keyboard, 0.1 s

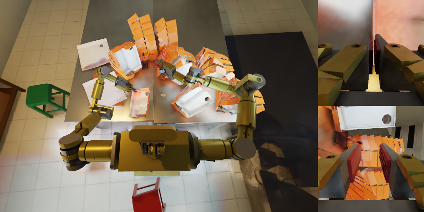R -9 887 642, -56 43 71, -19 -90 39, 27. L -217 1167 546, 64 77 -8, -10 -1 -99, 2. Camera 1218, 0 95 32, 100 0 0

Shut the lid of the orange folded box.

L> f2 x1
